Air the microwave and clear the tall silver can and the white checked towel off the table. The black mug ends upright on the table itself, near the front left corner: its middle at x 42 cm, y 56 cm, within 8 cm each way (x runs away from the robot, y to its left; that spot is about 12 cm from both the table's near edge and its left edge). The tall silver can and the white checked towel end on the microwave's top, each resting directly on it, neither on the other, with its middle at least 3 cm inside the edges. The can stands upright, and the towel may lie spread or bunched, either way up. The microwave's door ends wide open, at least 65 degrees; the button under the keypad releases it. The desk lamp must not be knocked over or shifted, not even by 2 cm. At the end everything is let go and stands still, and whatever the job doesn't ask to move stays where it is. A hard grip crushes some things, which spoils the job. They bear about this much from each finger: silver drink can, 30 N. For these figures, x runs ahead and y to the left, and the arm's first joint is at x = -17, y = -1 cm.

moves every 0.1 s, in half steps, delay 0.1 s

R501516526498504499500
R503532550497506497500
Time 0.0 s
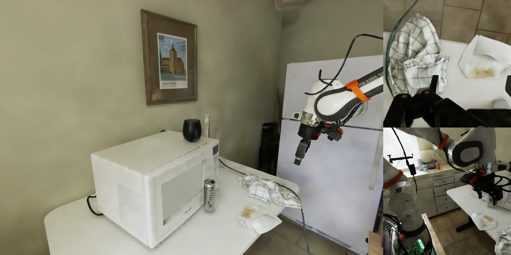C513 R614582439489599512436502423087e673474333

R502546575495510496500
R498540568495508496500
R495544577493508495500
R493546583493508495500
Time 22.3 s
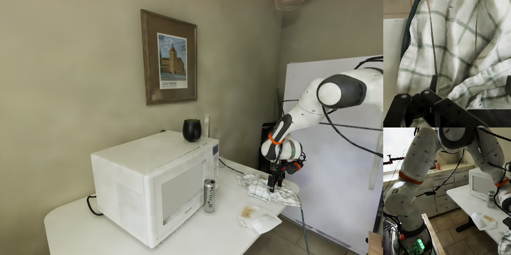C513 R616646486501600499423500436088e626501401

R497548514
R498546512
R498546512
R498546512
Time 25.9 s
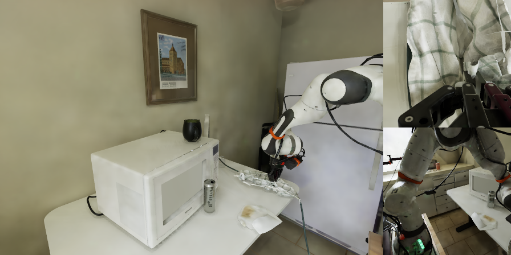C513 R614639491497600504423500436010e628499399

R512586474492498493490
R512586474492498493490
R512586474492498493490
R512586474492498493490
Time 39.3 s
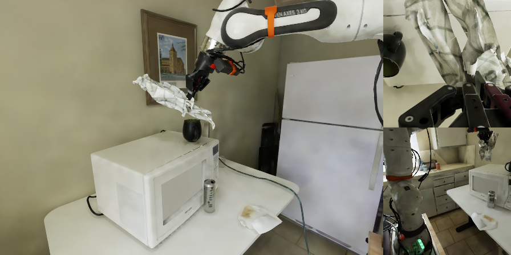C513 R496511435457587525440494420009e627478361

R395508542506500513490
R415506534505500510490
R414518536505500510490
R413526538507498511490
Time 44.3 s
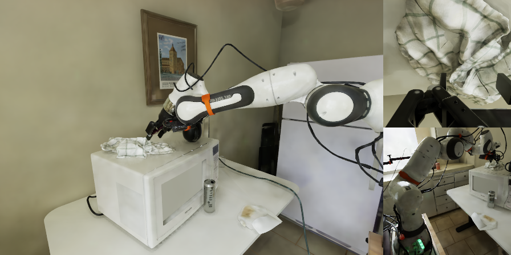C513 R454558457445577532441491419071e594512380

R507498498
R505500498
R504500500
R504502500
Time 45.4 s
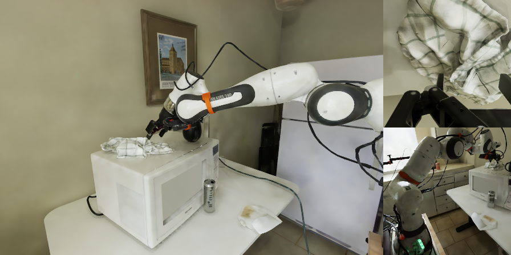C513 R455557457446578531441491420074e594511380

hold
hold
hold
hold
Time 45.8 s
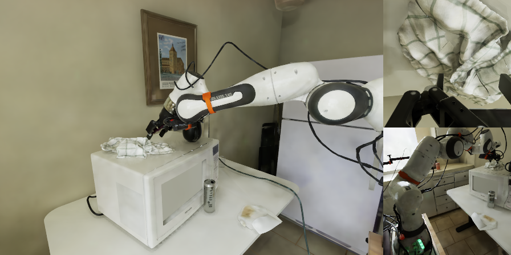C513 R455557457446578531441491420074e595510379

R520460486503500497500
R544422474505502493500
R571388465508506490500
R594372460509508486500
R618384482511510483500
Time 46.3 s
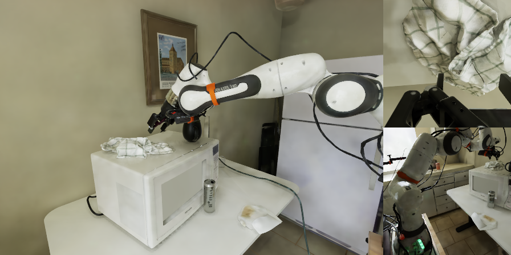C513 R459547454446578532441493419074e598504377

R632404507510514480500
R627442537509514482500
R612472555507514486500
R596494562507512488500
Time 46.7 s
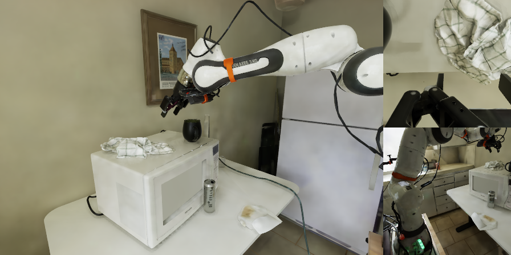C513 R475531455453580537438500421074e609491371

R565504548506508489500
R559506552506504489500
R558502556508504490500
R565500565509504488500
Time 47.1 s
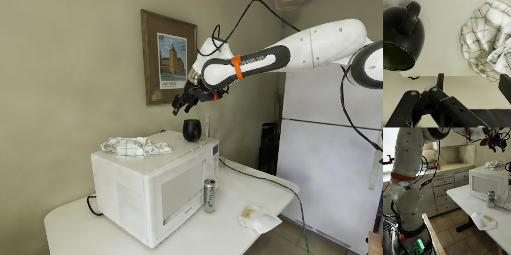C513 R485531462457581540435503424074e613488371

R552496554508504490500
R554494556508504490500
R555494557508504490500
R563496566508504490500
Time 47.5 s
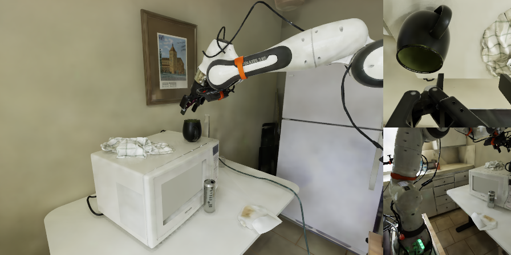C513 R495531472461582542433507426074e616487373

R552496554507502492500
R554496556507502492500
R553496558507502492500
R553498563508502490500
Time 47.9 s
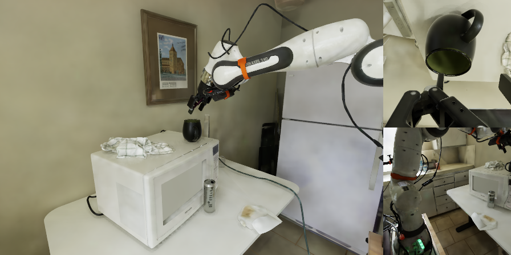C513 R503531479464582545432510427074e618486374

R544498555507502492500
R527508548505502493500
R511518540504502495500
R499524538
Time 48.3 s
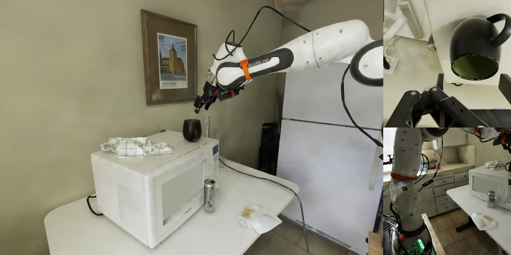C513 R511532488467582547432514428074e619486375

R490526537
R486524537
R482518536
R480512537506498500500
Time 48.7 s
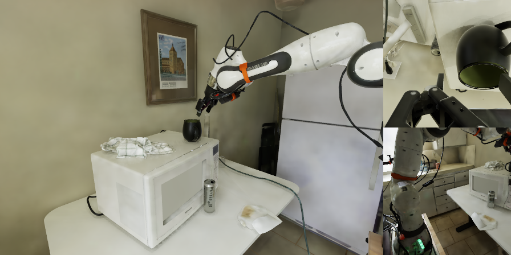C513 R513536490469583546431514429074e619487377

R478508537506498500500
R477506538508500501500
R475504538507500503500
R474500535507500503500
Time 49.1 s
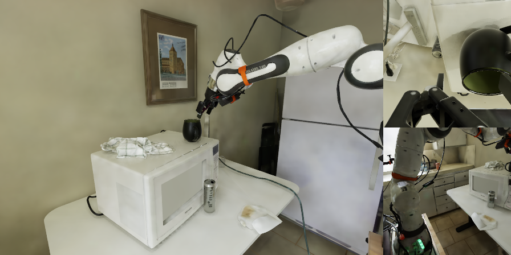C513 R514539492470583546432515429074e618488378

R474496531506500502500
R474494529506498502500
R475492527506498502500
R476494525506498502500
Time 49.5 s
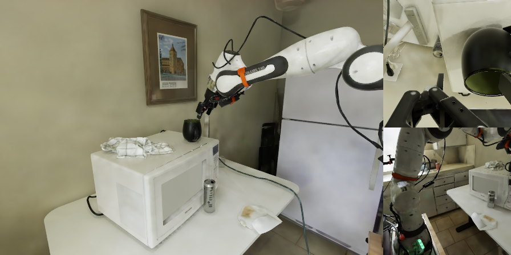C513 R514540493470583547431515429074e618489378

R476494523506500502500
R477492521
R480488518
R487482512
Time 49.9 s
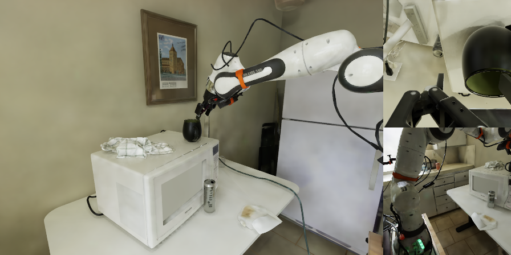C513 R512541495470583547432516429074e616490380

R493484506
R497488501
R501494498
R503500497
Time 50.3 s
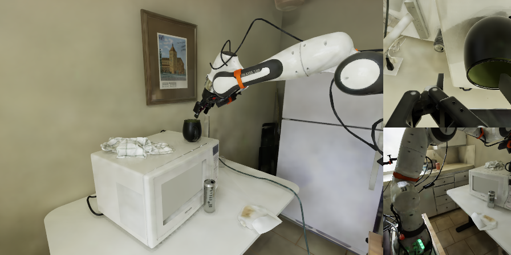C513 R510539497469582549432516429074e615491381

R504502495
R504504495
R502504494
R504504495
R504504495
R504504495
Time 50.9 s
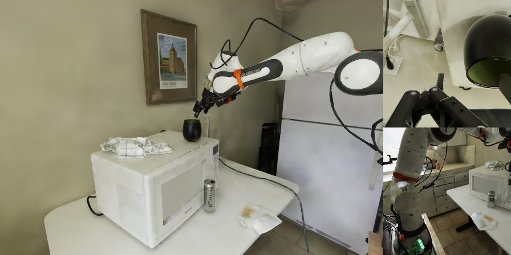C513 R510538497469581549432517429074e615491381

R504502495
R503502497
R503500497
R503498497
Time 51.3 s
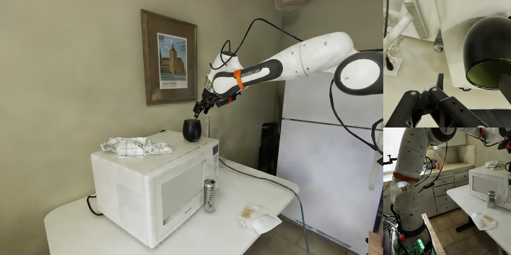C513 R510539497469582549432517429074e615491381

R503498497
R503498497
R499506504500500500474
R494514511502500501474
R487522517501500503476
R482528525503500503487
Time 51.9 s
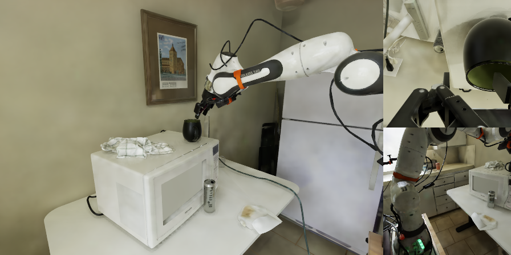C513 R510540497469582548432517429056e615492381

R476530530
R475528531505498504500
R475522531504498506500
R479512528504500506500
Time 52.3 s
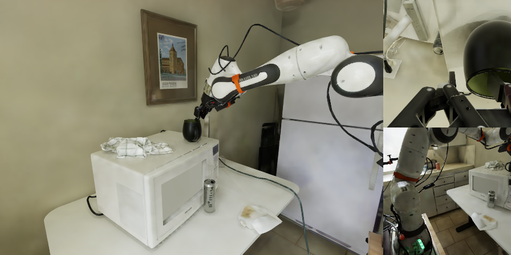C513 R509544498469582549432517429048e614493382

R479508528
R479508528
R478510530
R475512531502500505500
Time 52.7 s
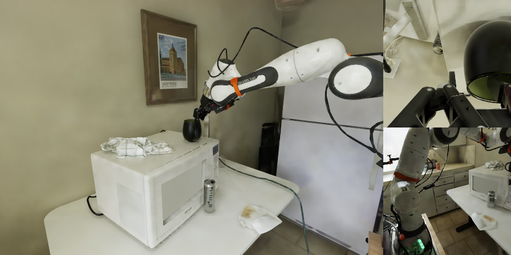C513 R508546499469581549432517429048e613494383

R478510530502500505500
R481504527502500505500
R483500523502500505500
R485498522502500505500
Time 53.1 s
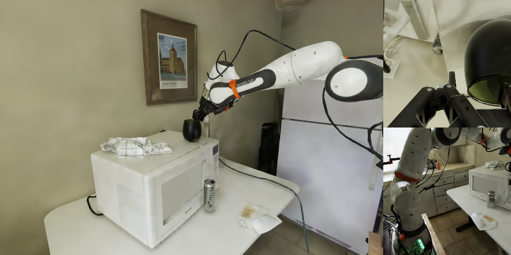C513 R507548500469581550432518429048e612496383

R486498520
R486498520
R487500518
R489502513
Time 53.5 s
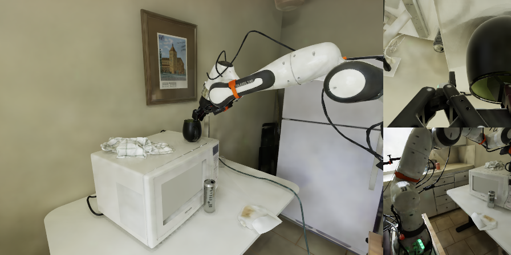C513 R507547502468580551432518429048e611497384

R492502505
R494500500
R497498497
R500496496
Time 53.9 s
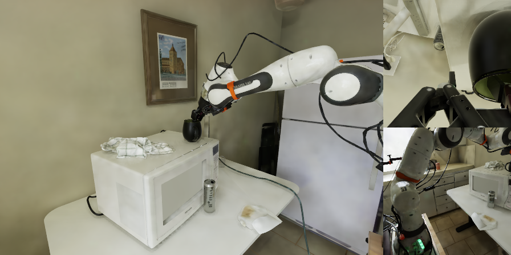C513 R505548503467580551431517429048e610498386

R501498496
R504500495
R504502495
R504502495
R504502495
R506502496
R506502496
R506502496
R506502496
R504502495
R503500497
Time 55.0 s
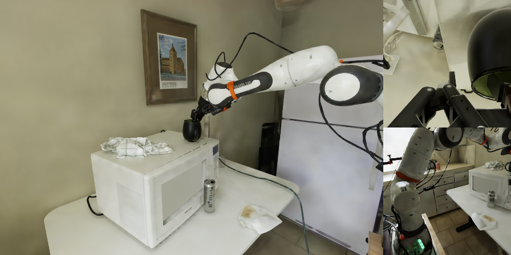C513 R505548503467580551431517429048e610498386

R503498497
R503498497
R503498497
R503498497500500500460
R503498497500500500460
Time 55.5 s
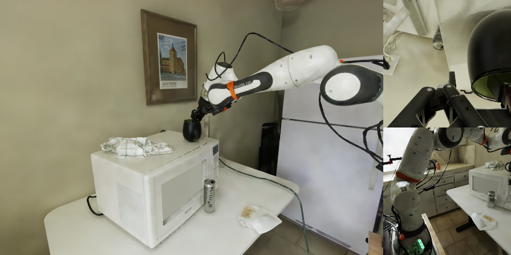C513 R505548503467580551432517429046e610498385

R501498498500500500460
R500500500500500500465
R498500499500500500476
R498500499500500500486
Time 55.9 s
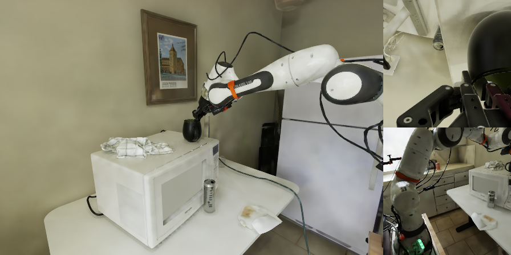C513 R506547503467580551432517429011e611498385

R499500502500500500492
R499500502500500500492
R504476495500500500492
R508450490
R515426484
R516404480
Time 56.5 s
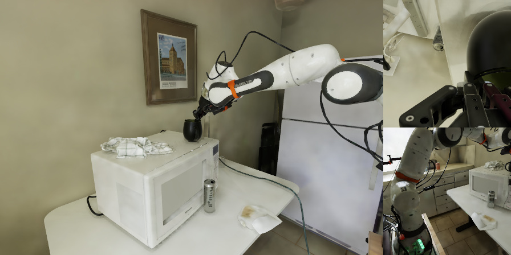C513 R506547503468580550432517429007e611497385

R510416485
R504438489
R498462495
R494480500
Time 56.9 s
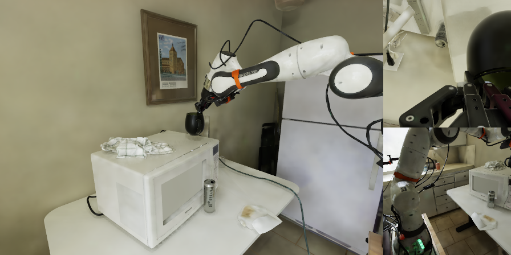C513 R509537500468580550432517429007e613494383

R493484502
R493482502
R492482504
R494482504
R496486505
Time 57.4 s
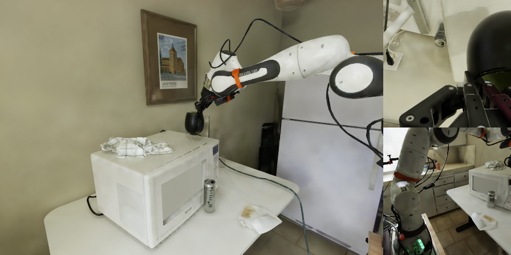C513 R508536500467580550432517429007e614494382

R498490506
R500498504
hold
R501504503
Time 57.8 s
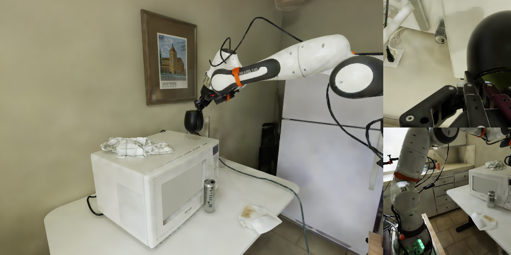C513 R508534500467580550432517429007e614494382

R499504502
hold
hold
hold
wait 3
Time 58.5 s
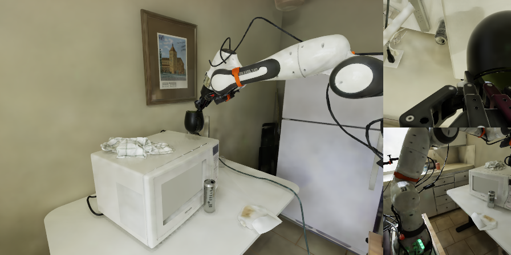C513 R508535500467580550432517429007e613494382

hold
hold
hold
hold
hold
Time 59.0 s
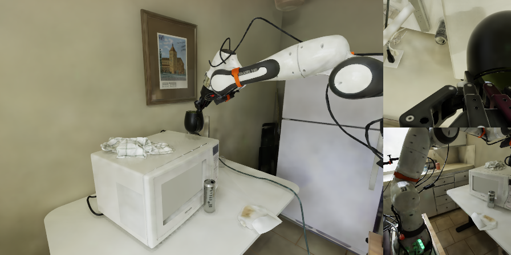C513 R508535500467580550432517429007e613494382

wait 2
R503500469500498500492
R505500440500494500492
R510500412500490500492
R517498415500492500492
R526498403500492500492
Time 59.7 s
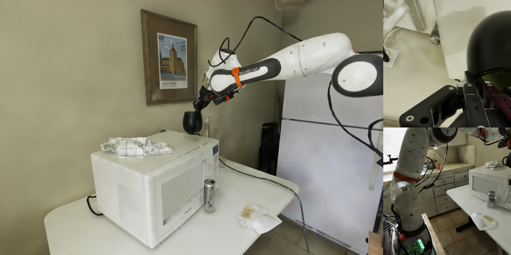C513 R506535496466580550433517427007e613493381

R532498397502490501492
R536500387502490501492
R534502404503492499492
R534502397503492499492
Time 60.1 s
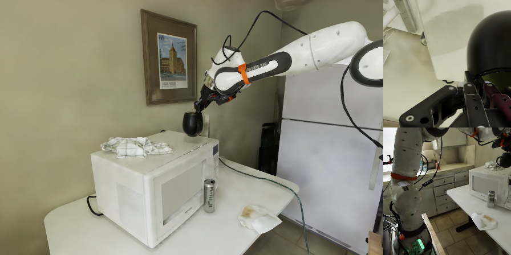C513 R506535484463580547437516424008e619486374

R534502393503490499492
R531502383504488501492
R529502400504490501492
R530500396504490501492
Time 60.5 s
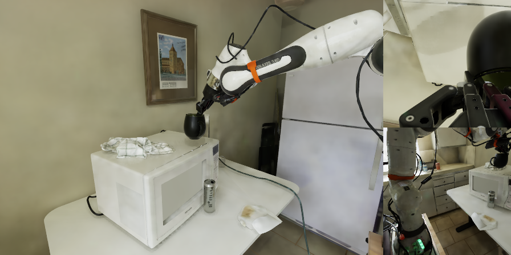C513 R508535472462581545440516421008e625481368

R530502392504490501492
R529502383504488500492
R527502399504490500492
R524504396504488501492
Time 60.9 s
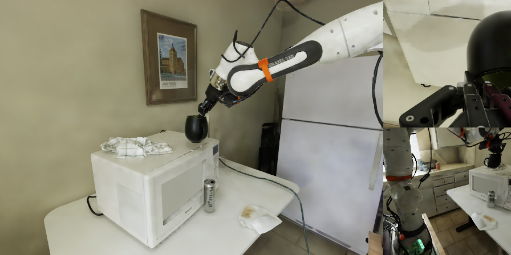C513 R509535461460581544443515419008e630477363

R520506394504488501492
R519508387504488501492
R517506404506490502492
R513510402506488502492
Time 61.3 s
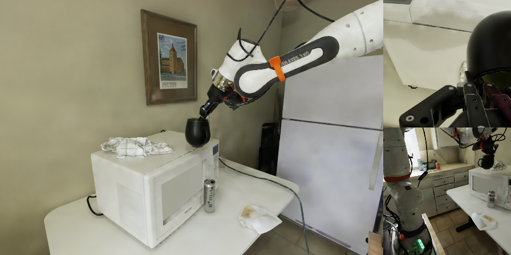C513 R509536447458581541448515416008e636474358

R509514401506488502492
R504520393506486502492
R506516410506488502492
R500520410506488502492
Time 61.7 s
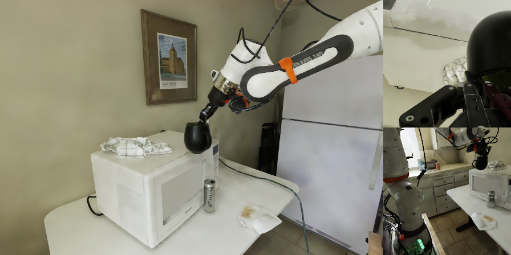C513 R508538437456581539451515414008e639473355

R495524411506488502492
R489530404506486502492
R492526418506488502492
R488530419506488502492
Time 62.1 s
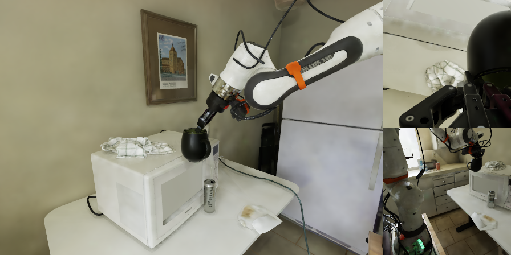C513 R505542426454581536456515411008e640473353

R485532422506488502492
R476538416506486502492
R479532430506488502492
R470540433505488504492
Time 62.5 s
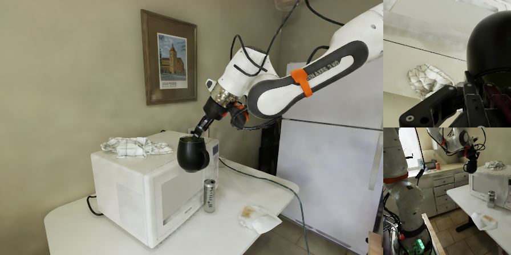C513 R501547414452581534461515409008e639473352

R462546437505488504492
R454554434505486504492
R462546443503488503492
R458546441503488503492
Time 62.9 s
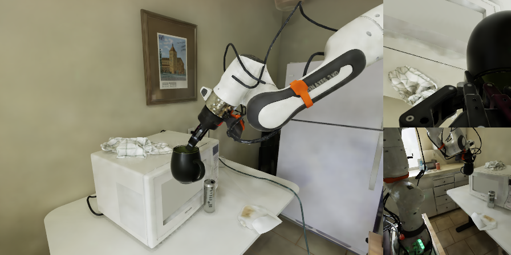C513 R496553407451581532465516408008e636474352

R454546440503488503492
R445548437505486504492
R450538445503488503492
R446540444503486503492
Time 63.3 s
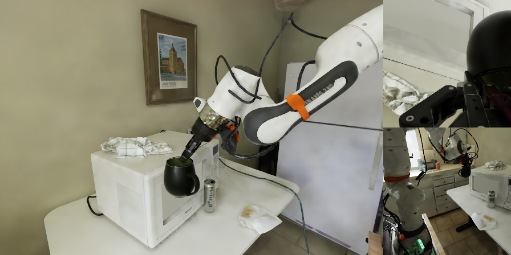C513 R489562399449581530470516406008e630476354

R445540443503486503492
R438544436503486503492
R448536444503488503492
R445540441502488505492
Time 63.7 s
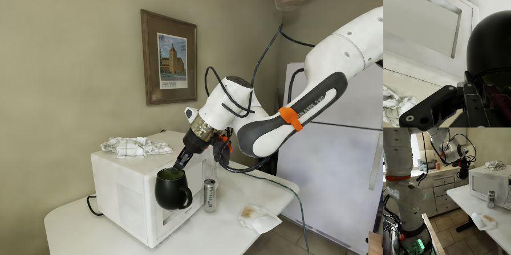C513 R483569392448581527475516405008e623478355

R443542440502486505492
R438548436502484505492
R448538446502488505492
R446540444502488505492
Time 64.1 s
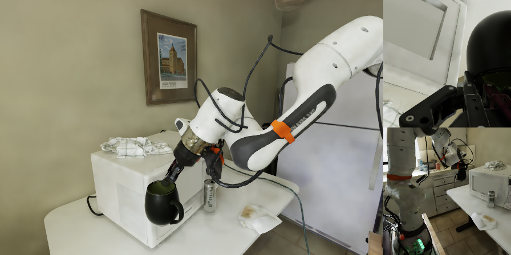C513 R476576385447581525479516404008e616482356

R445540443502486505492
R438546436502484505492
R449536447500488504492
R448542446500488504492
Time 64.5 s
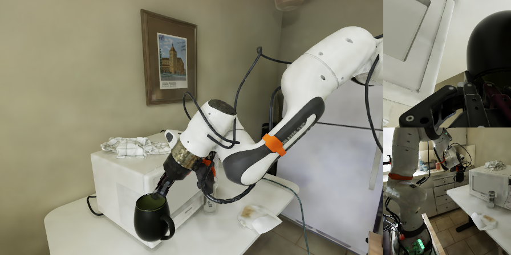C513 R469583378446581522484516403008e609486357

R446544445502486505492
R441550441502486505492
R452538450502488505492
R452546452500488504492
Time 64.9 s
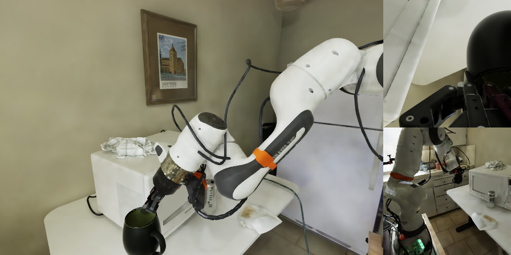C513 R463589372445581520488516402008e603491356

R452552456502488505492
R452556458502488505492
R453570461502490505492
R456578462500490506492
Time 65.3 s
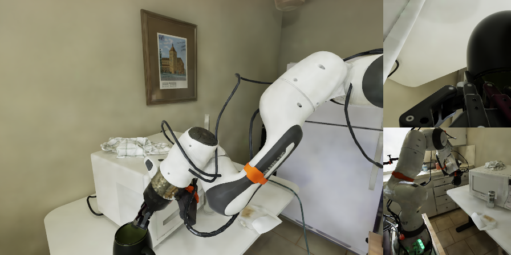C513 R456598367445581518492517402008e595498355

R463568469500492506492
R468568477500492506492
R472560483500494506492
R478552485500494506492
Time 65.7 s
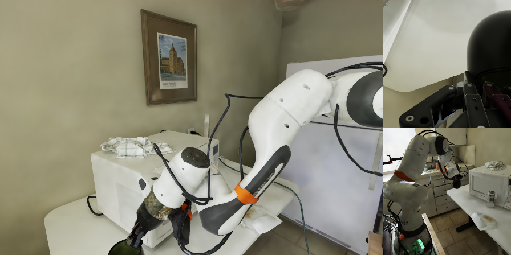C513 R452610364444581517494516402008e588506355

R482536485500494504492
R487530484500496504492
R489524485500496504492
R492520486500496504492
